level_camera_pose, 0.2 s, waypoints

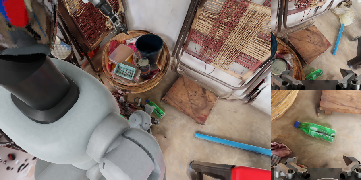R 84 926 348, 23 88 41, 87 0 -48, 97. L -48 564 684, 64 73 -25, 14 -43 -89, 97. Camera 1122, 0 86 50, 100 0 0
R521731337523588541587500452097 L488641421564573475514457411097

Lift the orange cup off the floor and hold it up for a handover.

R515737340517594531588500452097 L493641416564567463503449414097
